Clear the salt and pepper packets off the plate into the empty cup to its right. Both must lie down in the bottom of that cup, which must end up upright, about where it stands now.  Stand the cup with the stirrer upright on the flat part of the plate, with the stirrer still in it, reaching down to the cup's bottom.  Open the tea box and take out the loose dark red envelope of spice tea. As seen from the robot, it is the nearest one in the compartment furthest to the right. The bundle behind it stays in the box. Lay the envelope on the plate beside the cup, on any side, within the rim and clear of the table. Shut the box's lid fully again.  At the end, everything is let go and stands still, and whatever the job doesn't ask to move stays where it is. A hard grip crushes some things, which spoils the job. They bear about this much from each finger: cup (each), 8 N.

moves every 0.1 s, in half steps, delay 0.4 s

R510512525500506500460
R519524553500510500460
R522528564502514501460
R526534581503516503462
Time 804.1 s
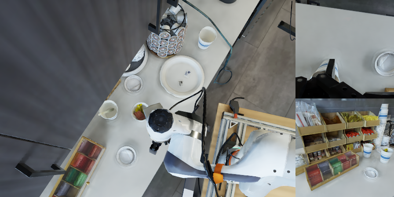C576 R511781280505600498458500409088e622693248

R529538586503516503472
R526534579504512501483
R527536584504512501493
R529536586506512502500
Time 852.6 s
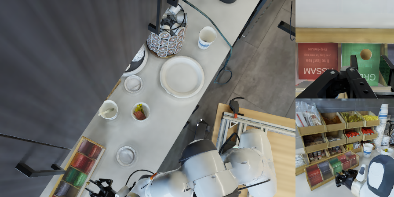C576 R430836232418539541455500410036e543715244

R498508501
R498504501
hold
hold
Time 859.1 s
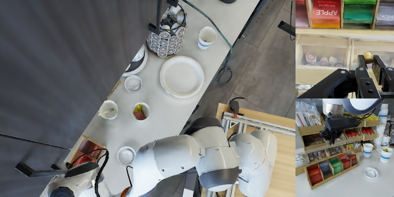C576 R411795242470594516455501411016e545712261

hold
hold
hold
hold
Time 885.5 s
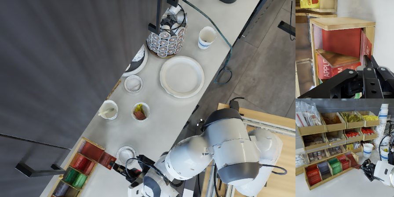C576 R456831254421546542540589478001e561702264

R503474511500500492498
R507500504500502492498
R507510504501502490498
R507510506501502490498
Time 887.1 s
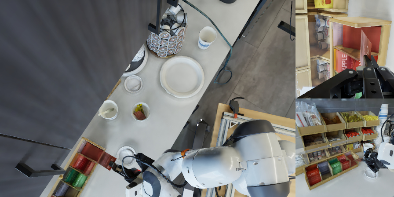C576 R457817254425553540547585476002e575694255

R554452529498522499498
R577430545499532502498
R597410557503536503498
R602414567507536506498
R602422575509534506498
R591438572507530506498
R588454575505530505498
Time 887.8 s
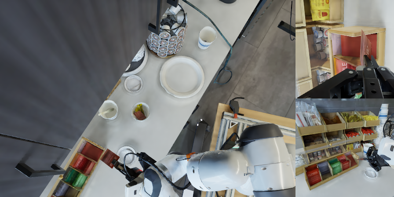C576 R463813258433557547546582465002e582693250

R583464576505530503498
R577472568503528503498
R574480572503528503498
R575486576503530503498
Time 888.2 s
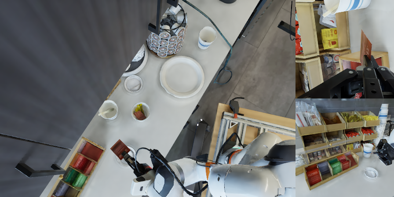C576 R474804267442556559539583459002e597691240

R569490574505528503498
R572492579506528502498
R573494582506530502498
R569494576506528502498
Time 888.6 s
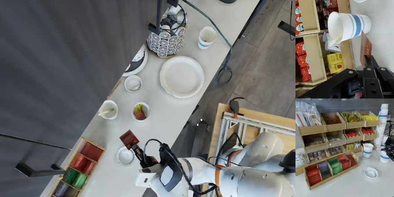C576 R482803276450557565533582454002e603692236

R570494579506530502498
R571494583506532500498
R568494578506530500498
R569496583504530499498
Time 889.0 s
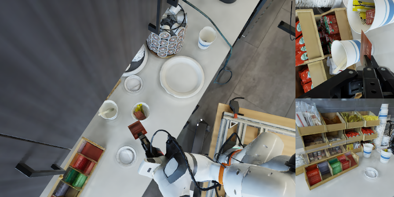C576 R491804288460557572526582449002e606692236

R572496586504532501498
R568496580504530501498
R570498581504530499498
R571500581504532499498
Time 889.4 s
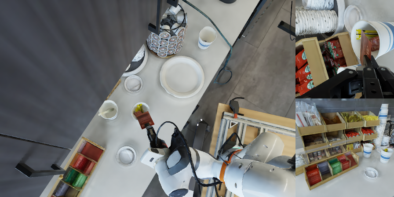C576 R498804298471557577519582446002e606692236

R567502574504530499498
R567508576504530499498
R566516580502532501498
R561518574502530501498
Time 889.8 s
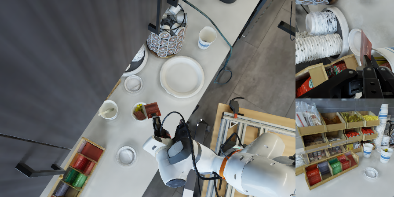C576 R505804308480558579513582444002e606692237

R558522578502530501498
R553524582504528501498
R545522578504526501498
R540528583506524502498
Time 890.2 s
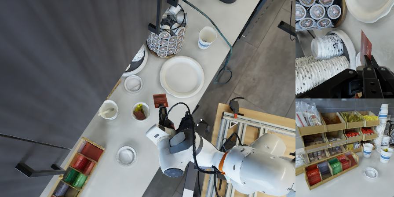C576 R514805319492558581506582443002e604691239

R539534587506524500498
R535534580506520500498
R530544581506518500498
R525552583506516502498
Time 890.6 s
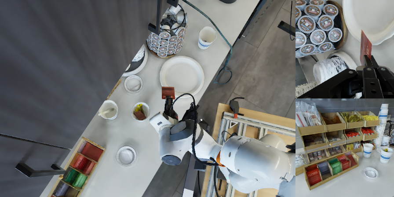C576 R522809330504559581497581441002e599691244

R521550576506514502498
R521558578506514500498
R518560579506512500498
R515558574508510500498
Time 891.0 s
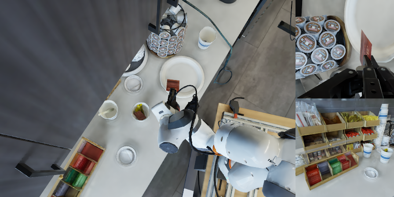C576 R527815340512559580492581441002e592690253

R513556568508510500498
R509552558508508500498
R506544549508506500498
R505536543508504500498
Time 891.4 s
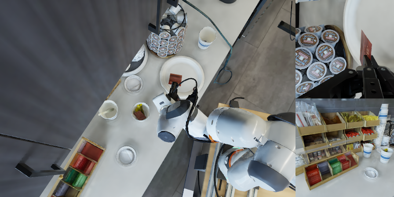C576 R530823350517560578489580441002e585692264

R507528537508502500498
R507522529508502500498
R506518524510502501498
R505516520510500501498
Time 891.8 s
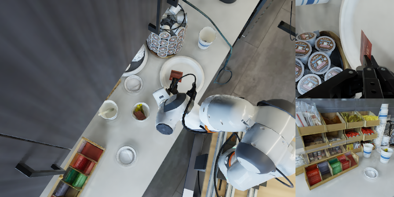C576 R531829355519560578487580441002e580694272

R504516518510500501498
R504516516510500501498
R506514516510500501498
R504508516510500501498
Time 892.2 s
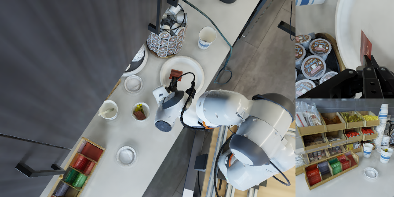C576 R532833357521560577486580441002e578696277

R504502516510498501498
R504498516510498501498
R505498514510498501498
R507498512510500501498
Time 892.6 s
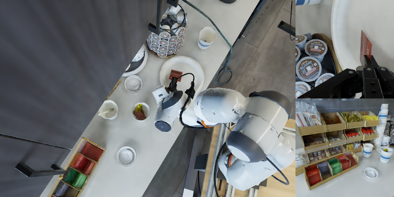C576 R532836358521561577486580441002e576698279

R506498510508500500498
R503498505
hold
R497496497
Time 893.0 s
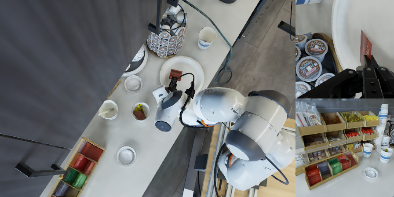C576 R532836359520559578486580442002e576698280

R499498498
hold
hold
hold
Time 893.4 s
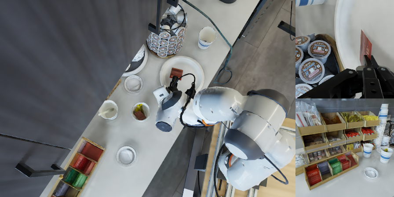C576 R532836360520557579486582445002e575698280

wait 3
R501500498498500499534
R501500498498500499534
R501500498498500499532
R501500498498500499522
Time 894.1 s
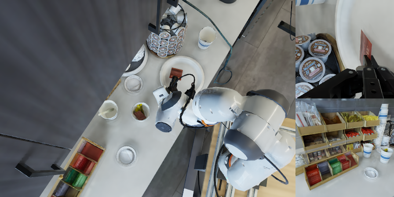C576 R532836360520557580486582445002e575698280

R501500498498500499512
hold
hold
hold
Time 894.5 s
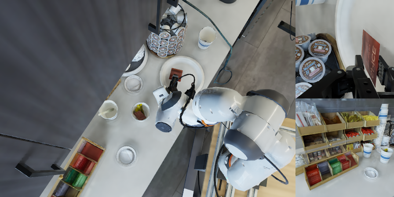C576 R532836360520557580486582445033e575698280

hold
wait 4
R496496476
R490494452
R483462431497500505500
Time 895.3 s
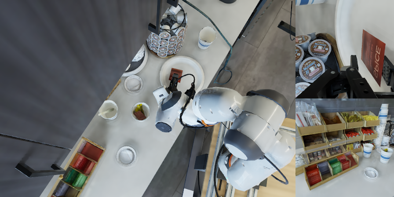C576 R532836360520557580487582445035e575698280

R480430418494500509500
R480398418491500510500
R484378419491500512500
R479378416490498514500
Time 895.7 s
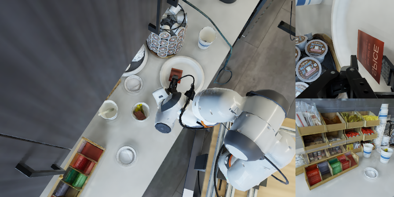C576 R531837357521559578486581443035e576698279

R472386410490498516500
R465410412490498514500
R463430415491500512500
R466452427491500510500
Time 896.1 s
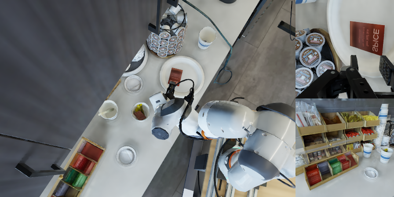C576 R525824344518566573480575437035e584693264

R461468430489500510500
R454476432489502510500
R453482436490502508500
R445480436490502508500
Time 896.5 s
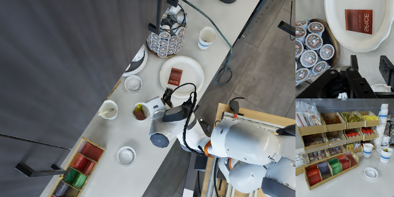C576 R519812333512571569475570433035e594690252

R441480435490502508500
R446480440490502506500
R446478438490502506500
R445478436491504504500
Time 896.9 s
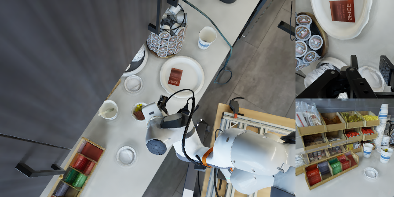C576 R512809323508576564471563428035e598690248

R448480440491504504500
R446482438491504504500
R443486435489504503500
R448490439489504501500
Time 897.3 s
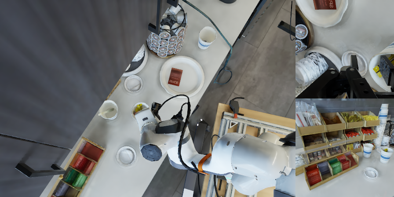C576 R501806312501581558467555424035e598690247

R445490436487506501500
R441492433487506501500
R444494438487506501500
R441494435487506501500
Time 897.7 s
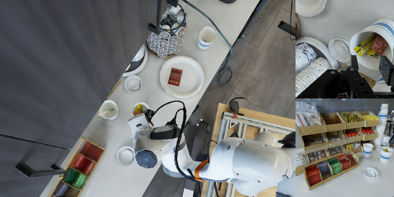C576 R494802304497584554464550421035e598690247

R439494432487506501500
R443496435487506501500
R441496433487508501500
R440496430487508503500
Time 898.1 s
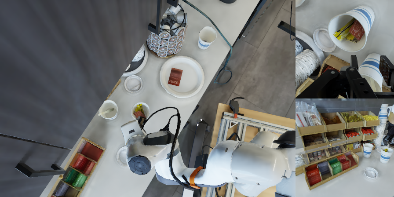C576 R484799293492587548461542418035e596690248

R443498433487510503500
R441498433487510503500
R438500430487510503500
R441500435487510501500
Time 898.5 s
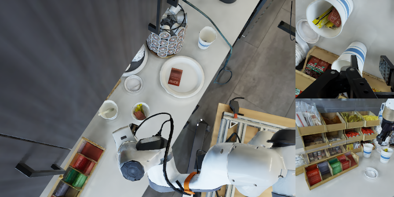C576 R475796284487590542461535415035e593690250

R437502434487508501500
R433502434487510501500
R436504437487510501500
R432506438487510501500
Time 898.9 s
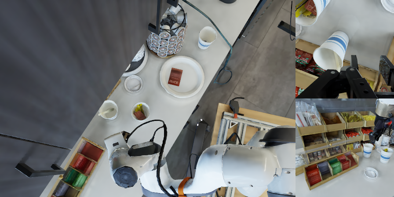C576 R465793274482591537458527413035e589691251

R428508437485510500500
R431508440488508499500
R427510441488508499500
R422510442488510499500
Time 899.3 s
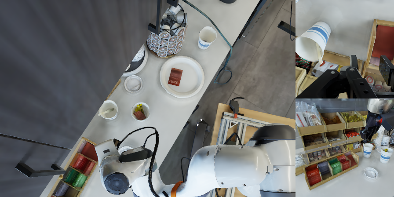C576 R455790266478592532457520412035e583692253

R428512445488510497500
R423514448490510497500
R418514449490508497500
R421516454492508498500
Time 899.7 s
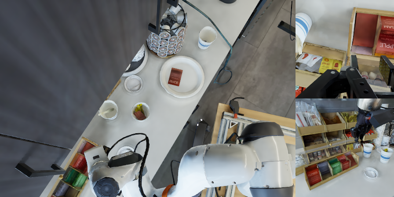C576 R445788258474593527456513411035e575694255

R416518457492508498500
R415518461494508498500
R418518466496508499500
R438520475499508498500
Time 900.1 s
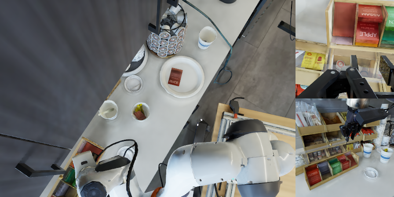C576 R434787251471593521456507411035e567697257

R447522480499510496500
R455522484499510496500
R459520485501508496500
R462520488502508494500
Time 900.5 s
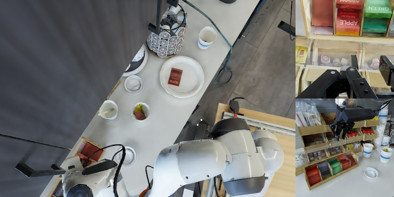C576 R423786245469593517456501410035e559702258

R470522490502508494500
R473522491502508494500
R477524492503508495500
R479524492503508495500
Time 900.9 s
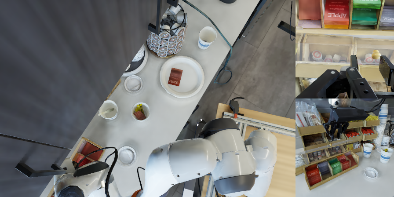C576 R417786243468593515455499411035e554705259

R479524492503508495500
R483524495503508495500
R490524499503508495500
R496524501504508493500
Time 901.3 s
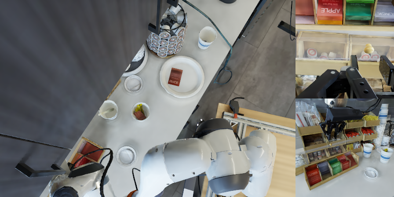C576 R413786241467593514455498411035e550708259

R499524502504508493500
R499524502504508493500
R500524500504508493500
R499522498503506495500
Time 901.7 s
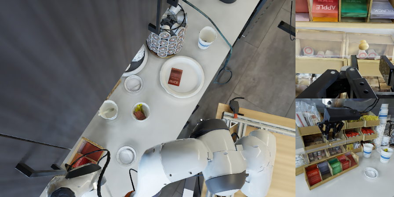C576 R411786240467593513455497411035e549709259

R499514498503504497500
R498506499
hold
R501496502
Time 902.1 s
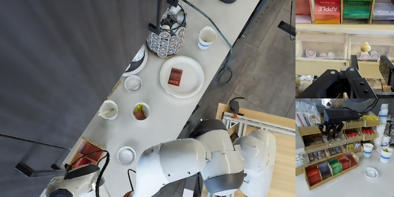C576 R411788240469594516453500412035e547710259

R502496501
R504498501
R504500501
R504500501
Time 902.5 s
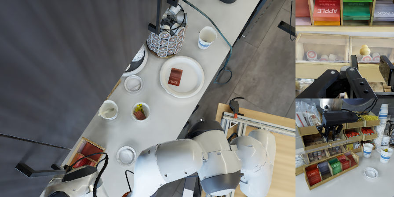C576 R411789240470594517452500412035e546711258

R504500501
R504500501
R504500501
R504500501
R501510502
R499518502
R499524502
R496526501
R493528502
R489524501
R487524501
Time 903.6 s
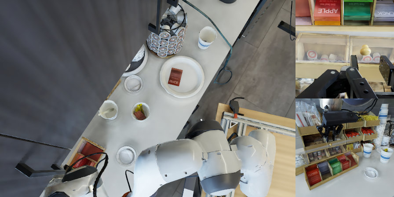C576 R411790240471594517452501412035e546712258

R485522502
R485516500
R485512500497500505500
R487508501497500505500
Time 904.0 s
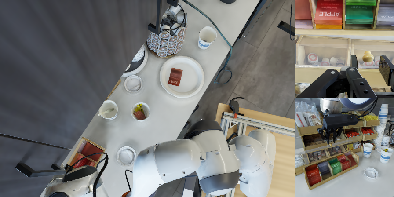C576 R411793241472594518452502412035e545712259

R487506501497500505500
R487506501
R487506501
R491506504
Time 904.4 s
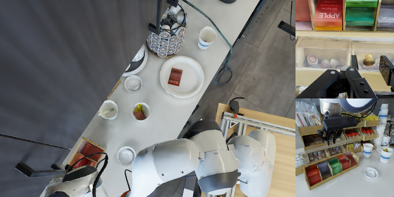C576 R411794241472594518453502412035e544713259

R495506503
R498502501
R500500500
hold
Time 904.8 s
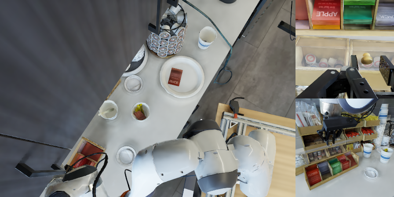C576 R410795240471594517453501412035e544713259

hold
R502498499500500500465
R502498501500500500465
R502498501500500500468
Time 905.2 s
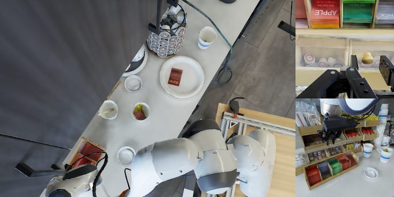C576 R409795241470594516452500412035e544713259

R502498501500500500478
R502498499500500500484
R502498499500500500484
R502498499500500500484
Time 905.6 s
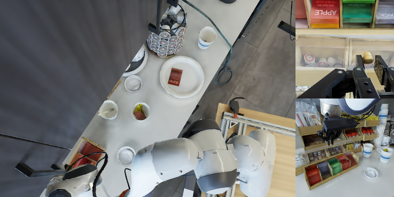C576 R409795241470594516452500412017e544713259

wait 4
R505500497501500502490
R507502496503500505490
R510502494506500510490
R515504491507500512490
R520506489510500517490
R524506488513500520490
R528510487514500524490
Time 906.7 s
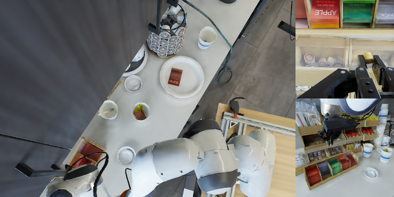C576 R410795241469594517452500412017e545713259

R533512486516500527490
R537514485518500532490
R541516484520500532490
R543520485522500535490
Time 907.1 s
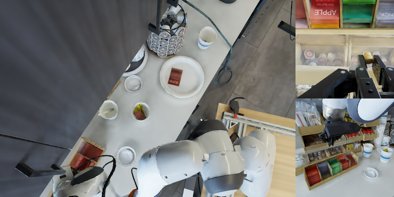C576 R412796239460589521452500412017e549709258

R546524483521498537490
R548528484523498539490
R548532484524498542490
R547536486524500544490
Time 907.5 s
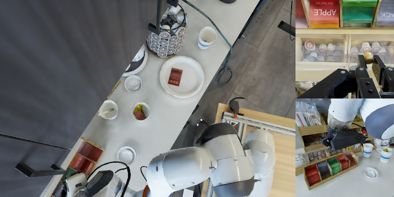C576 R417798236445578530452500412017e554705254

R545538487525502546490
R540542490523502539490
R536546489520502534490
R525552490513502522490
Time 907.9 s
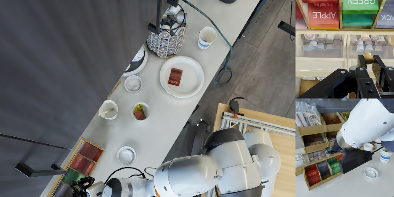C576 R422803233431563536454500411017e558703251

R519560491509500513490
R508568492504500507490
R504574493503500505490
R495578497
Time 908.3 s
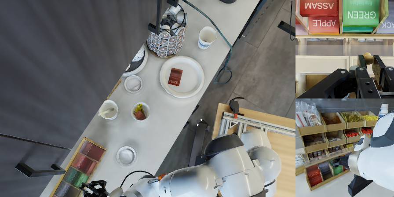C576 R431811231421544542453500412017e557703246

R490578497
R486560498
R479554501
R473546499
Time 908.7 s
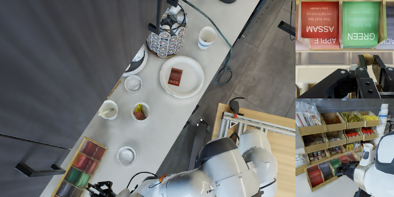C576 R434819230420543542453499411017e555705245

R469544498505498503490
R469534498505498503490
R469532498
R469528498
